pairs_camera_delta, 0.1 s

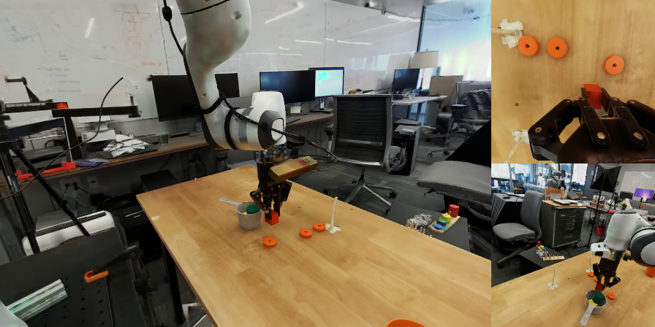R 80 148 713, 8 95 32, -83 24 -50, 28. Camera 425, -5 -95 -31

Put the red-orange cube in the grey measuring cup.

position x=-14 y=-69 z=-19 rotation rx=-0.5 ry=-0.9 rz=+0.9 grip=-28
